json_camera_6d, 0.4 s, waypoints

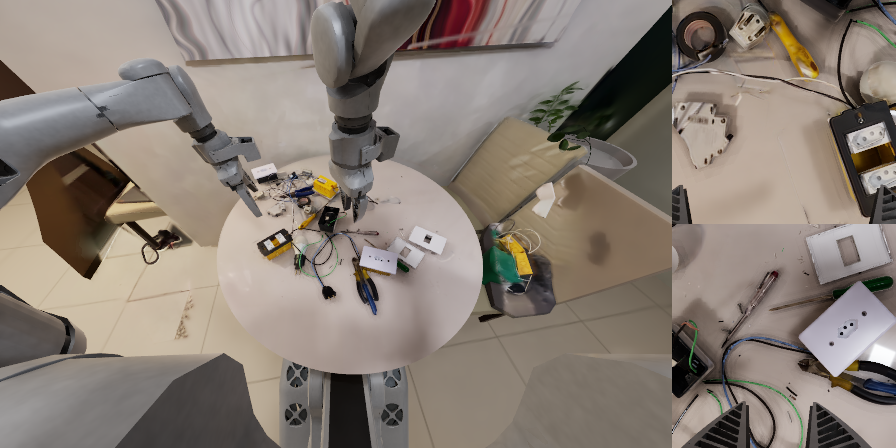R 43 -32 502, 6 54 84, 51 71 -49, 39. L -274 -78 649, 17 57 80, 35 73 -59, 119. Base. Head 0 51. Camera 624, -1 -63 -78
{"right": {"position": [0.043, -0.032, 0.502], "rotation": [0.859, -0.457, 0.231, 0.508, 0.708, -0.489], "gripper": 0.039}, "left": {"position": [-0.274, -0.078, 0.649], "rotation": [0.923, -0.377, 0.077, 0.347, 0.728, -0.592], "gripper": 0.119}, "base": [0.000, 0.000, 0.000], "head": [0.000, 0.890]}

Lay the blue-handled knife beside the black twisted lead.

{"right": {"position": [-0.043, 0.063, 0.488], "rotation": [0.918, -0.048, 0.394, 0.288, 0.764, -0.578], "gripper": 0.039}, "left": {"position": [-0.274, -0.078, 0.649], "rotation": [0.923, -0.377, 0.076, 0.346, 0.729, -0.591], "gripper": 0.119}, "base": [0.000, 0.000, 0.000], "head": [0.000, 0.888]}
